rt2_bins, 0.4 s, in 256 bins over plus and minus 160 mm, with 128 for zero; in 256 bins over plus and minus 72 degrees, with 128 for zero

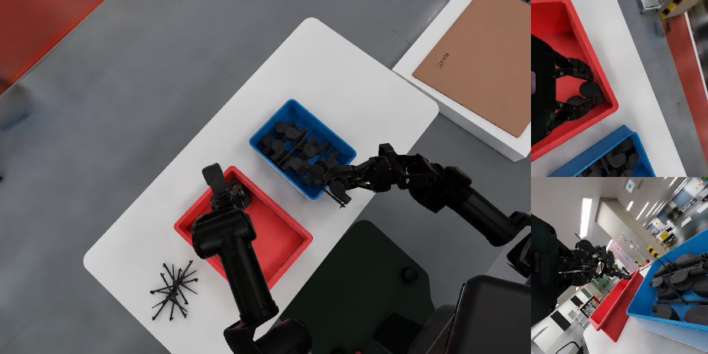R 422 -131 228, 69 72 -8, -55 44 -71, 3. L 636 59 60, 39 -20 -90, -44 -90 1, 39. Camera 401 112 1098, 16 -16 -97, -75 -66 -2

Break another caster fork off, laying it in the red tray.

0 128 128 128 128 128 128 255 129 128 106 128 128 128 181
